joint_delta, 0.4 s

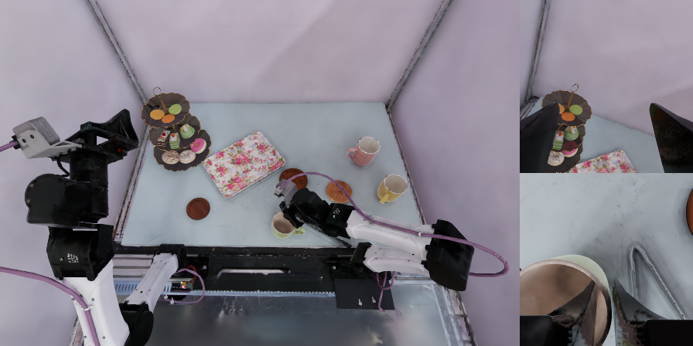R joints 59 63 32 -12 6 6, 166 -63 86, 46 56 -68, 77 -64 -1, 10. L joints -1 42 92 -35 -11 -19, 177 332 553, 95 19 26, 8 -92 37, 83. Camera -176 9 951, 51 2 -86, 1 -100 -2

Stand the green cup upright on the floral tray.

R501491550438502499490 L510504496492516496501
